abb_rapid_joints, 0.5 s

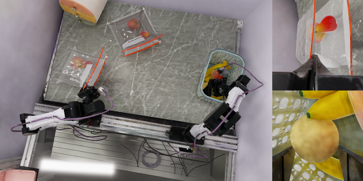R joints -33 101 63 -52 -38 -48, 281 -387 53, 35 51 -79, 35 -85 -40, 75. L joints -67 29 33 -60 -65 -2, 172 289 181, 93 13 -36, -18 -67 -72, 2. Camera -52 -11 1371, 19 3 -98, 17 -99 0
T_ROB_R: MoveAbsJ [-33.0,100.6,63.4,-51.8,-38.4,-48.2], vmax, fine, tool0;
T_ROB_R: g_MoveTo 74.6;
T_ROB_L: MoveAbsJ [-66.5,28.6,33.4,-60.0,-64.5,-1.6], vmax, fine, tool0;
T_ROB_L: g_MoveTo 1.7;

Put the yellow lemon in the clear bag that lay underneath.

T_ROB_R: MoveAbsJ [-33.3,100.5,63.6,-51.4,-38.2,-48.1], vmax, fine, tool0;
T_ROB_R: g_MoveTo 56.2;
T_ROB_L: g_MoveTo 0.6;
